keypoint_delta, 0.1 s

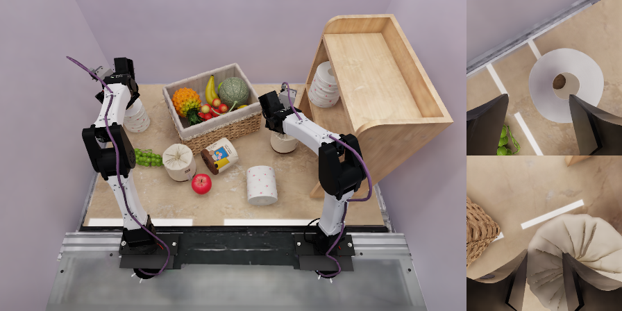R 181 836 602, 30 70 65, 92 -4 -38, 36. L -444 782 655, -64 69 35, 49 1 87, 70. Camera 945, 0 88 48, 100 0 0

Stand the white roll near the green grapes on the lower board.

R482420476519489499453491532 L500500500502500504498500496
